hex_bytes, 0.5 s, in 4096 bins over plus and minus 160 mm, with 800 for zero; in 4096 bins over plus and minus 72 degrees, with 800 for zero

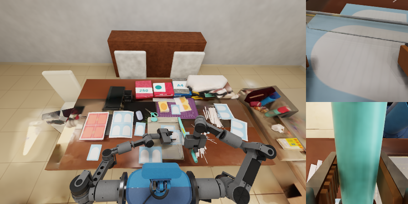R 310 934 298, 1 93 -37, -100 0 -2, 22. L 217 1096 495, 85 46 24, 27 1 -96, 66. Camera 1156, 2 78 63, 100 -3 0

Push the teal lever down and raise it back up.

7EC7FA7B18027F97FBF3C7F57F87E87EF7F87FE053
